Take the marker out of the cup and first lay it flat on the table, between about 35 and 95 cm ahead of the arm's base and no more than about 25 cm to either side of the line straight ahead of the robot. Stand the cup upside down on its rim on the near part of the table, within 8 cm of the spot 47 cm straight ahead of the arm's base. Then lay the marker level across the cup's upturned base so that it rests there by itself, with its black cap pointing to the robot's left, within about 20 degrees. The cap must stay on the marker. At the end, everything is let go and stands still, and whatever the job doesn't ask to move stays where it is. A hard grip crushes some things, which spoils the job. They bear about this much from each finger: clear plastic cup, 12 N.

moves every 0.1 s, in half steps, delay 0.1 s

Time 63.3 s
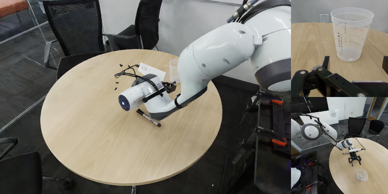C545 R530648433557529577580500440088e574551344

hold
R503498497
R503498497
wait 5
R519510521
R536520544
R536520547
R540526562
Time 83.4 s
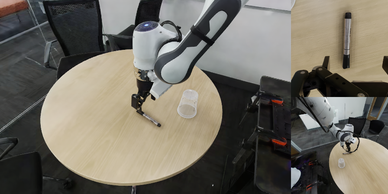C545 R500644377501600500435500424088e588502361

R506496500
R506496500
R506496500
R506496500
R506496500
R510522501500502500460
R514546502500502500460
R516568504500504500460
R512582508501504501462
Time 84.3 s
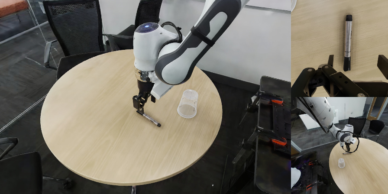C545 R501645377502600499435501424071e587503361

R505576510502504504471
R496568510503504506481
R489558509503504506490
R483550509503502506500
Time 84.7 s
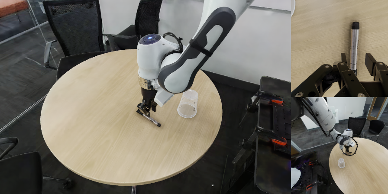C545 R505654377503600499434501425037e585507362

R479544511503502506500
R476540511504502507500
R476538511504502507500
R479538511504502507500
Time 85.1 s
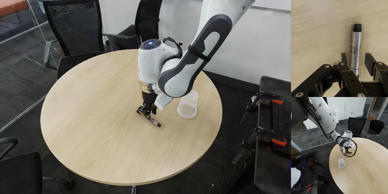C545 R505659376503600498434501425037e584510363

R479534511503502506500
R479532511503502506500
R479532511504502504500
R481528512504502504500
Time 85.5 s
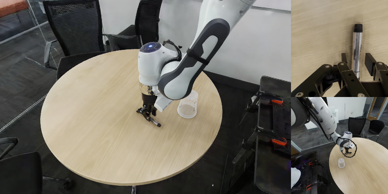C545 R505661376503600498434501425037e583512363

R482524511506502505500
R482520511506502505500
R482518511504502507500
R483518509506502505500
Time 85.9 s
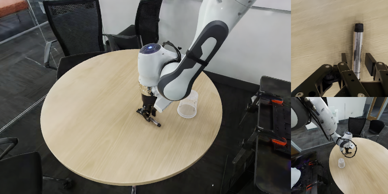C545 R505662377503600498434501425037e583513363

R483518509504502504500
R486516506
R489512503
R492506503
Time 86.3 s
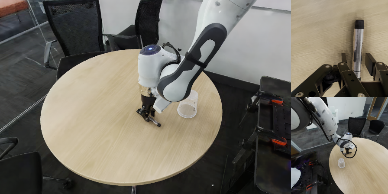C545 R503664378501600499433500426037e582515363

R496502502
hold
R501496501
R504496501
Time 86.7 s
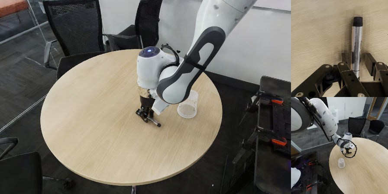C545 R502665378501600500433501426037e582516363

R504498501
R503498500
R504498498
R504498498
R504498498
R504498498
R504498498500500500463
R504498498500500500463
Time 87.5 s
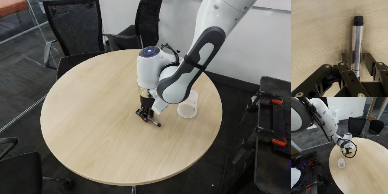C545 R502665378501600500433501426035e582516363

R504498498500500500466
R504498498500500500476
R504498498500500500485
R504498498500500500485
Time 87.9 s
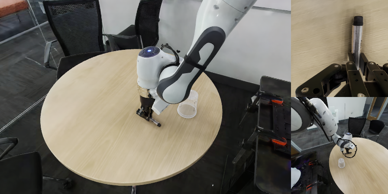C545 R502665378501600500433501426015e582516363

R504498498500500500485
R504498498
R504498498
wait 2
R500460500
R501422501499496501490
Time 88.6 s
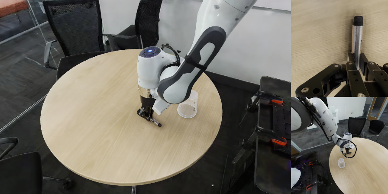C545 R503664378501600500433501426015e582515363

R510408504500484500490
R523406505499472499490
R538422506497458497490
R547438505496448496490
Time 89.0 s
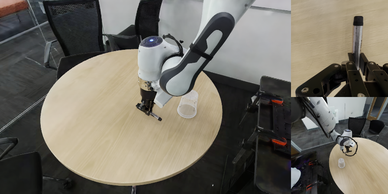C545 R503654379499600502439501421015e585507362

R551448507496444496490
R551450507496442496490
R547450505496442496490
R544448506497440497490
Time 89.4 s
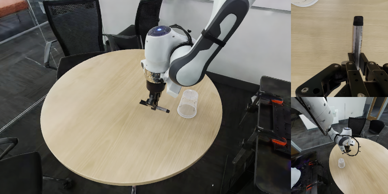C545 R510647380500600502461502408015e591500365

R544446506497440497490
R544446506497440497490
R544446508497440497490
R543446510497442497490
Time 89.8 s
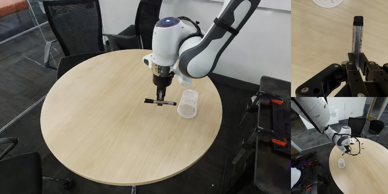C545 R516641381499600501489501401015e597494368

R541444511499442499490
R541444511499440499490
R541444511499440499490
R541444511499440499490
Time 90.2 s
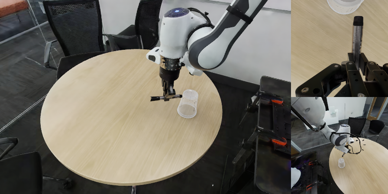C545 R522635383499600501518501402015e604488370

R542444514500440497490
R540446516500440497490
R544450517500442497490
R547456517499442499490
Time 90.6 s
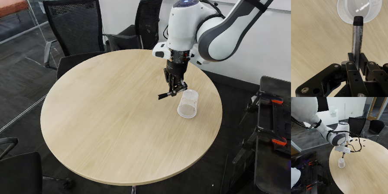C545 R529629384500600501545501411015e610483371

R553464519500440500490
R559472522500440500490
R559478522500444500490
R549482521500450503490
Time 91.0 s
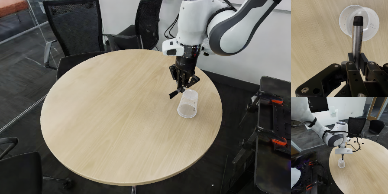C545 R538626386501600500568499427015e617478371

R537484518499458504490
R516484515500470506490
R509484514500474506490
R503484514500476506490
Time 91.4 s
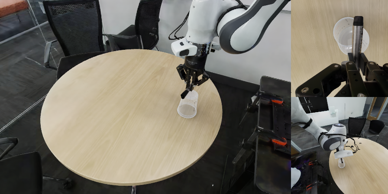C545 R546626388502600500581498441015e621476371

R502484513500478506490
R502484515500480506490
R499484516500480506490
R498484517502480507490
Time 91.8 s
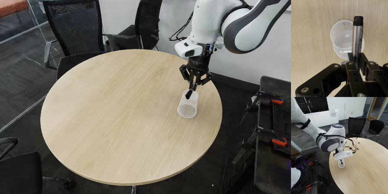C545 R549626389503600500586498449016e623475370

R498486517502482507490
R492486514502486507490
R488484513500490506490
R481484512500492506490
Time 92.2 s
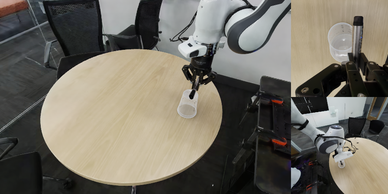C545 R552627389502600500589498454016e624474370

R479484513500494506490
R479484513500496506490
R479484513500496506490
R481486512500498506490
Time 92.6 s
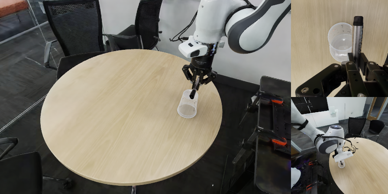C545 R552626389502600500590499456016e624474370

R483490509
R487494505
R492498500
R494502497
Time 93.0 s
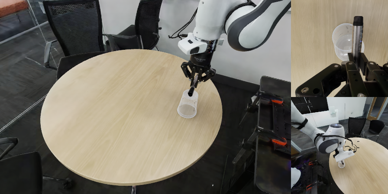C545 R550624391500600501590501457016e625474370

R497502497
R499504499
R499504499
R499504499
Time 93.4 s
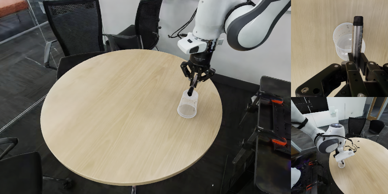C545 R550624391499600501590501456016e625474370

R499504499
R499504499
R499504499
R499504499
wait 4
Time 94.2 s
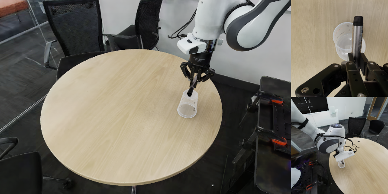C545 R549624391499600500590501456016e625474371

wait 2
R500510497
R496522493
R497534494
R496540499
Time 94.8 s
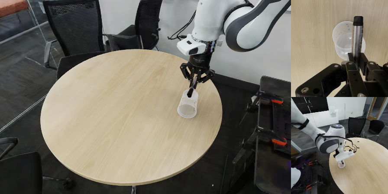C545 R549626390500600500590500457016e624475371

R494542503
R493538504
R493532504
R493526504
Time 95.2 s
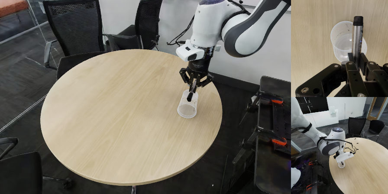C545 R550631389501600499590499457016e621478374

R493524504
R494518503
R494516503
R494516503
